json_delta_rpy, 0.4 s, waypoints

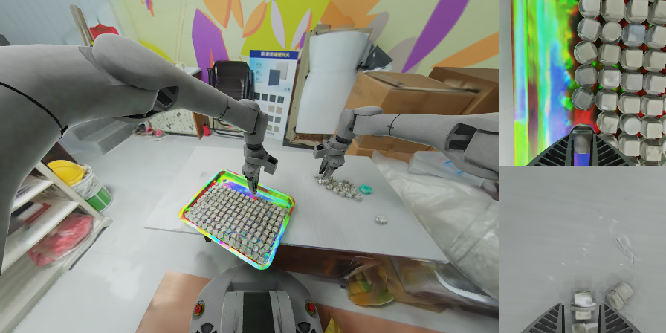R 629 -366 75, 14 -3 -99, 99 2 14, 30. L 532 1 85, 0 -1 -100, -87 50 0, 15. Base. Camera 51 25 646, 75 -1 -66, -1 -100 0

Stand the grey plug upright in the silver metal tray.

{"right": {"position": {"x": 0.2, "y": -2.8, "z": -1.2}, "rotation": {"roll": -0.5, "pitch": 0.0, "yaw": 0.0}, "grip": 0.26}, "left": {"position": {"x": 0.1, "y": 0.0, "z": 0.0}, "grip": 0.07}}
